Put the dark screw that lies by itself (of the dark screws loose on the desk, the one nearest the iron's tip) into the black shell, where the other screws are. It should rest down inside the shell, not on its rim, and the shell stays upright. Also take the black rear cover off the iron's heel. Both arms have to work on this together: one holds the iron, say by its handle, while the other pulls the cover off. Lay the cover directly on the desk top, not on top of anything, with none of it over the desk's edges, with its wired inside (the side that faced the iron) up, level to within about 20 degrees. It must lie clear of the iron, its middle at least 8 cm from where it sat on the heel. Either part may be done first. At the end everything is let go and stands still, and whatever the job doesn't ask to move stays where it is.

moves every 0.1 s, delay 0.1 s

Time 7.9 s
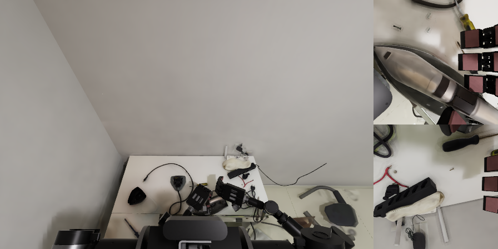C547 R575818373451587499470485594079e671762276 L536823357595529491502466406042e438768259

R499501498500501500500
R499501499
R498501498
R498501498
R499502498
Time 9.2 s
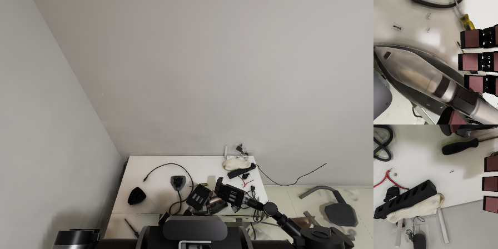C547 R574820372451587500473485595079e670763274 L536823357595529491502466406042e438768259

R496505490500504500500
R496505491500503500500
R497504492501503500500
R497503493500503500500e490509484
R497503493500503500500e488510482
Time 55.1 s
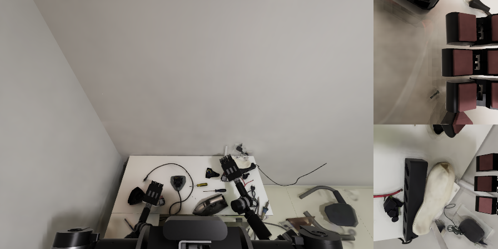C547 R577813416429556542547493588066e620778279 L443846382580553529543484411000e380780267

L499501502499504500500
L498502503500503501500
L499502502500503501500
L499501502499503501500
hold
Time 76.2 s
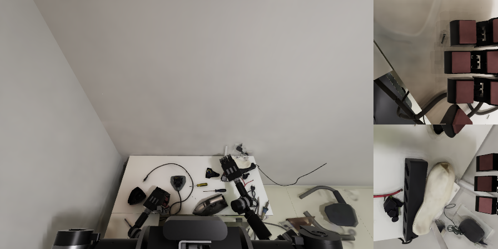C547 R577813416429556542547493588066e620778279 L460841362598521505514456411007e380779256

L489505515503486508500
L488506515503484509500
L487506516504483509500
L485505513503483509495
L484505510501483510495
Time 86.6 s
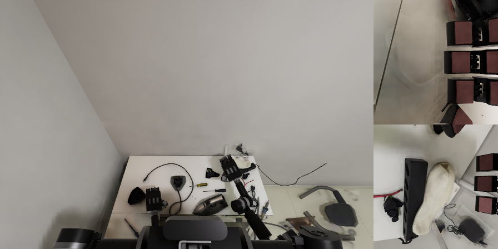C547 R577813416429556542547493588066e620778279 L440840372559550563579480442007e417775247

L483489502501501497500e479504491
L479492504501502498500
L477494505500502498500
L475495505500502498500
L474497506
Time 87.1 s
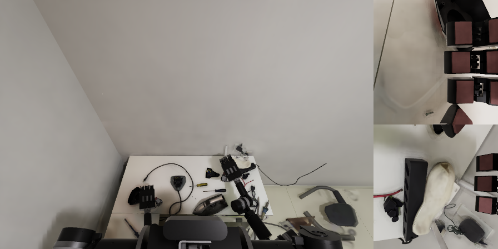C547 R577813416429556542547493588066e620778279 L428836374564546561576476439007e407776244

L474498507500502500500
L475499508
L474500509500502500500
L474500509500503500500e474503505
L473499508
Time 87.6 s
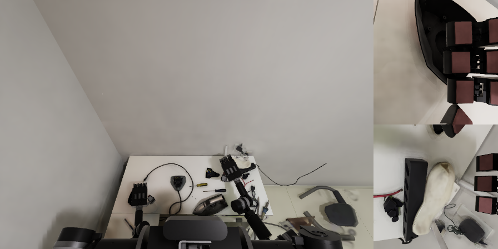C547 R577813416429556542547493588066e620778279 L416836378566546559573476436007e398777245

L475499508501502500500
L476500509501503500500
L477500508500503501500
L478500507499502502500
L480502505498502504500
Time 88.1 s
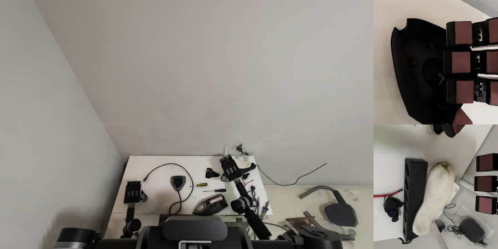C547 R577813416429556542547493588066e620778279 L404836383569547556570476433007e387778248

L482503504497502505500
L486504503496503506500
L490505502496503507500
L495505501496502507500
L499504501496502506500
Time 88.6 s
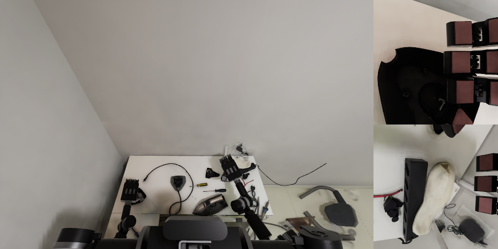C547 R577813416429556542547493588066e620778279 L397839384564559548570481431007e386778249

L500504500497502505500
L499504500497501504500
L500504500497501504500
L501503500498501503500
hold
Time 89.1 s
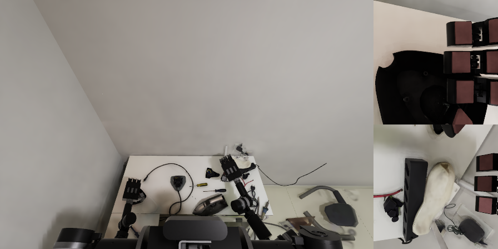C547 R577813416429556542547493588066e620778279 L397841384560567543569483430007e392778250

hold
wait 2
L501494500
L502489500
L506484500500500499505
L511480499500500499505
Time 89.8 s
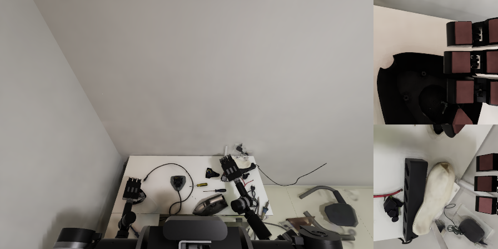C547 R577813416429556542547493588066e620778279 L398836384561567543569483430011e398777249

L524488497500499498515
L535497496500499496516
L542501496500499495519
L544502495500499495515
L546502495500500495505
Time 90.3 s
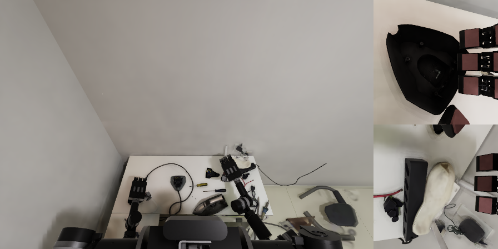C547 R577813416429556542547493588066e620778279 L419834382565562544569478431041e414775247

L546502495500500495500
L546502495500500495486
L546502496500500495485
L546503496500499495487
L545502495499499494483
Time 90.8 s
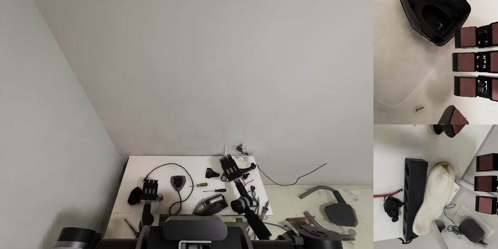C547 R577813416429556542547493588066e620778279 L443835379570556545567471432008e419774246

L522505495499500495496
L499509494500500496492e477508499
L485516496e466512501
L481519498
L487520499
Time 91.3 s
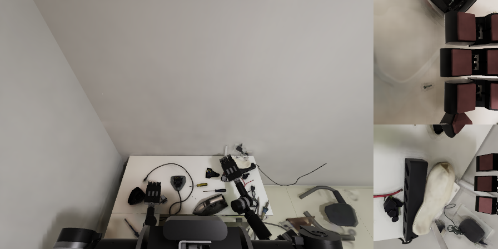C547 R577813416429556542547493588066e620778279 L442841377572552545566467432000e415775248

L496520500
L499515501
L499511501
L500506500
hold
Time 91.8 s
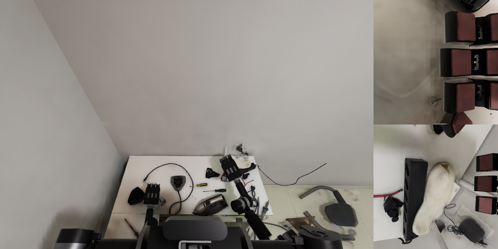C547 R577813416429556542547493588066e620778279 L440848377572553544566467432000e408778251

L500501500500500500514
L500502500500500500508
hold
hold
hold
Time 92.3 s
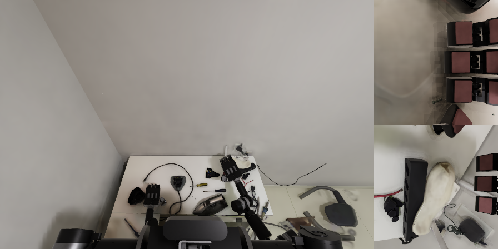C547 R577813416429556542547493588066e620778279 L440849377572553544566467432006e408778252

hold
hold
hold
L499500500500499500500
L499501500500498500500
L499502500500498500500
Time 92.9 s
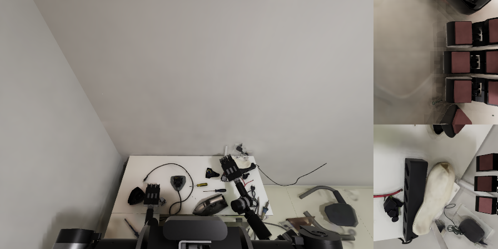C547 R577813416429556542547493588066e620778279 L440849377572553546567467433007e408778252

L498502500500497500500
L498502500500497500500
L499501500
L499501500
L499502500
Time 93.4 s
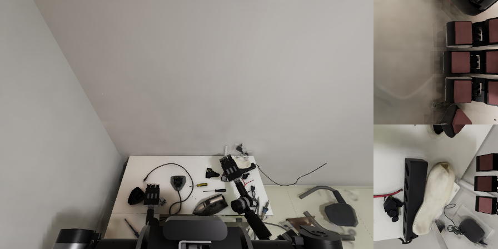C547 R577813416429556542547493588066e620778279 L440850377570553547568467435007e409778253

L499503500
L499503500
L500502500
L500501499
L499501499
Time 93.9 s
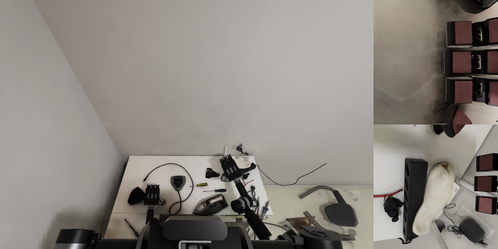C547 R577813416429556542547493588066e620778279 L439851377570553547568467435007e409778253

hold
hold
hold
L500500498
L500501497
L500501496
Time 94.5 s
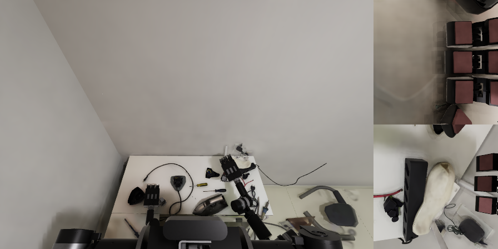C547 R577813416429556542547493588066e620778279 L439851376570553548569467435007e408778252

L501500496
L500500496
L500501497
L500501497
hold
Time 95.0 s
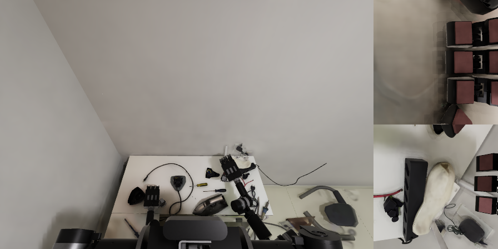C547 R577813416429556542547493588066e620778279 L440851374570553548569467435007e408778251

L500500498
L500500498
L500500497
L501500497
L500501498
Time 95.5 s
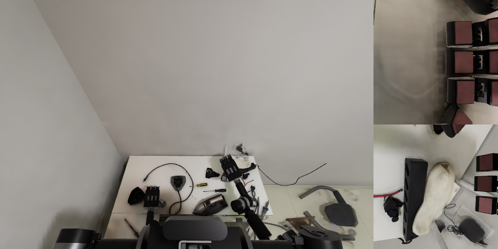C547 R577813416429556542547493588066e620778279 L440851373570553548569467435007e408778250

L500500499
L500500498
L500500497
L501500497
hold
